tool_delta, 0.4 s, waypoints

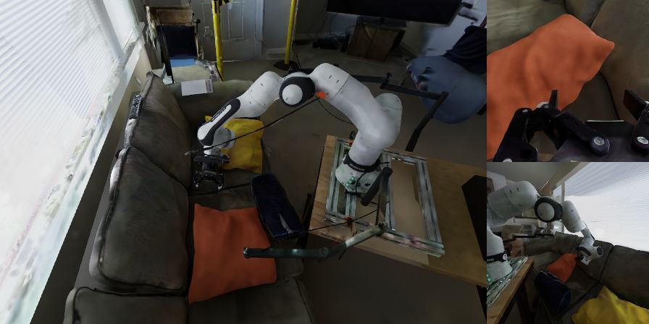R -173 935 627, -9 61 -79, -99 0 11, 88. Camera 1360, 0 75 67, 100 0 0

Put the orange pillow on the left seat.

R507507513500531533501
